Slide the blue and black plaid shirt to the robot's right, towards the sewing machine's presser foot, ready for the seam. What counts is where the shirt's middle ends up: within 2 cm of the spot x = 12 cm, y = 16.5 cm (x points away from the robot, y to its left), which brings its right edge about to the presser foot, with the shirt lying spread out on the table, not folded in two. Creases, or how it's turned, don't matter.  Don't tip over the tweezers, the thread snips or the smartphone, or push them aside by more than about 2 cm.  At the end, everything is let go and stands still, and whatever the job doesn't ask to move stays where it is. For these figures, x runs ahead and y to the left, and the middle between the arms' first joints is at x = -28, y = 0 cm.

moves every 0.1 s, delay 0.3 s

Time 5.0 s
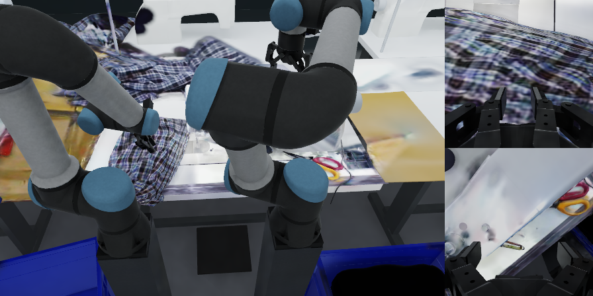C542 R551635473502600501577499437085 L438701470534594504510500400030

L499501498
hold
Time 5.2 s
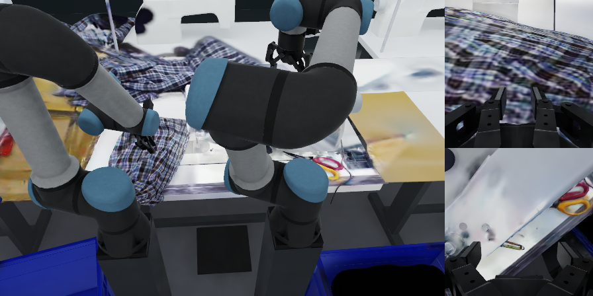C542 R551635473502600501577499437085 L438701470534594504510500400030

hold
hold
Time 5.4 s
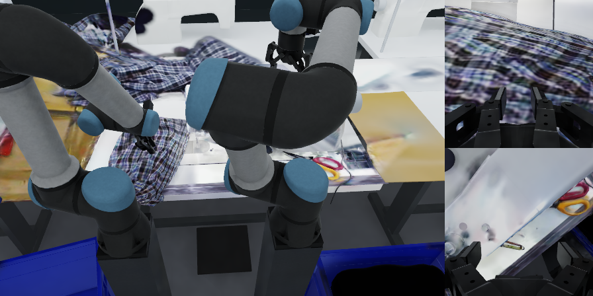C542 R551635473502600501577499437085 L438702469534594503510500400030

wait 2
L501503500
L501507499
L501512499
L501516498
L501516498
